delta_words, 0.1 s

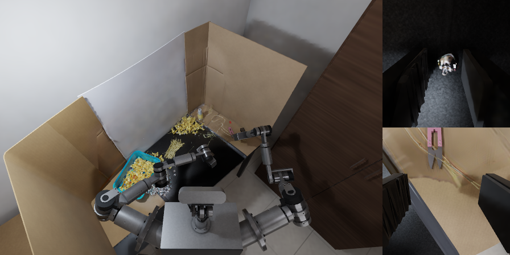R 332 1249 739, -9 90 42, 98 0 21, 60. L 102 1340 587, 15 98 12, 64 0 -77, 28. Camera 1342, -1 83 55, 100 1 0

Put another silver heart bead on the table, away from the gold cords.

R right 0 open 1 L right 0 tipaway 0 close 1
